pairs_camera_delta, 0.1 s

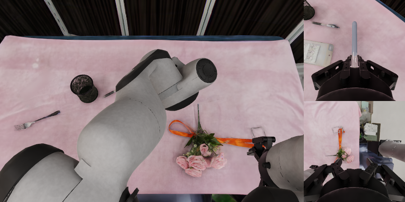R 246 174 509, 3 38 92, -4 92 -38, 85. L 63 -47 878, -25 10 96, 73 -63 26, 19. Camera 846, -2 -37 -93

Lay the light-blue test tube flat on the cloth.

L: position x=+5 y=-7 z=-1 rotation rx=+2.0 ry=+0.1 rz=+1.4 grip=-18
